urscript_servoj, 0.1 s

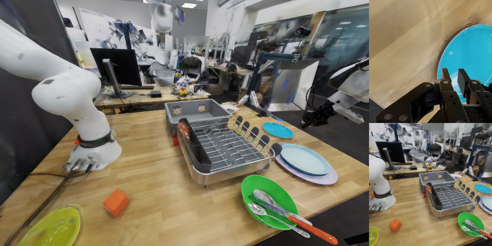R joints -31 51 -1 -89 36 136 -27, 624 -311 84, 24 31 -92, 51 77 39, 18. Camera 272 552 469, 80 -25 -55, -28 -96 2
servoj([-0.5421, 0.8853, -0.0216, -1.5559, 0.6362, 2.3779, -0.4722])
rq_move(204)

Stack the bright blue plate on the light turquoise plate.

servoj([-0.5302, 0.9638, -0.0453, -1.4300, 0.6018, 2.3068, -0.3982])
rq_move(206)
